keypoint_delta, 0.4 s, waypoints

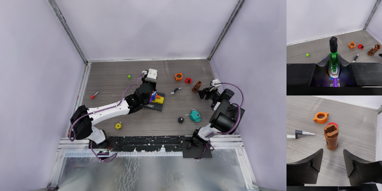R 414 866 521, -34 26 90, 93 -2 36, 59. L 36 658 487, 28 5 96, 96 1 -28, 16. Camera 956, -3 87 49, 100 3 0

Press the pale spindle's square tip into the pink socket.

R497496508494500498502500502 L500500500512500495488500503
